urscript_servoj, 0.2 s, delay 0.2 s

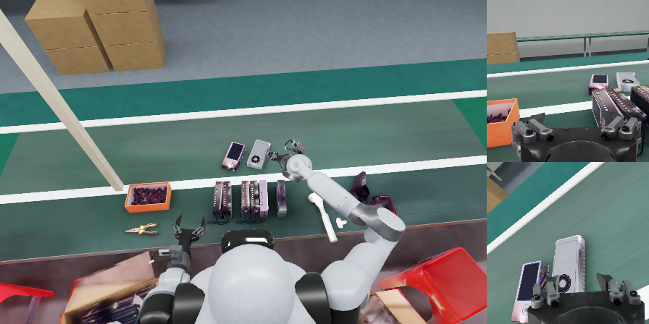R joints -8 48 -32 86 122 -12 42, 692 -166 115, 69 20 -70, -26 -83 -50, 59. L joints 100 -77 -32 -128 -10 14 1, 416 201 129, 95 -16 -28, -17 -99 0, 90. Camera -113 8 1256, 57 -3 -82, -8 -100 -2
servoj([-0.1373, 0.8377, -0.5653, 1.5013, 2.1291, -0.2162, 0.7304]) # right
rq_move(87) # right
servoj([1.7526, -1.3411, -0.5603, -2.2382, -0.1735, 0.2512, 0.0155]) # left
rq_move(0) # left

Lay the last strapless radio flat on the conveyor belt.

servoj([-0.1140, 0.7160, -0.6375, 1.9082, 2.1032, -0.3619, 1.1667]) # right
rq_move(114) # right
